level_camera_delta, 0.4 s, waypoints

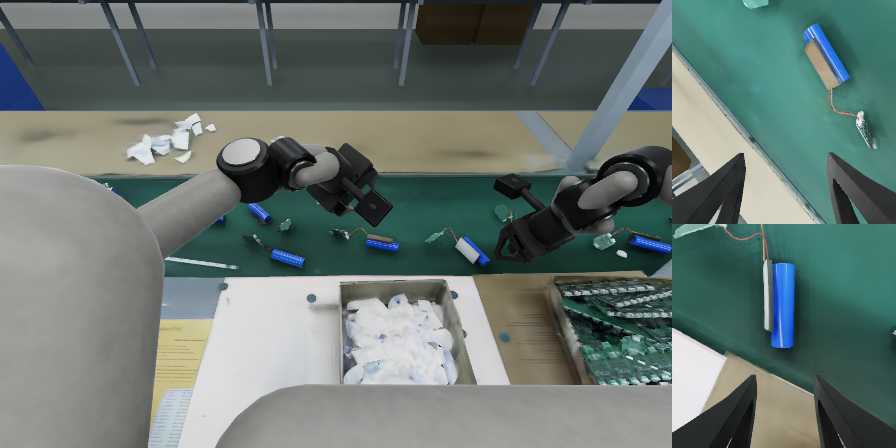R 316 471 393, -22 93 28, 88 7 46, 36. L 44 395 459, 46 79 40, -65 61 -46, 50. Base. Camera 529, 0 71 70, 100 0 0

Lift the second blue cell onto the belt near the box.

R496514505500501501491 L500500500500500500500 B500500500
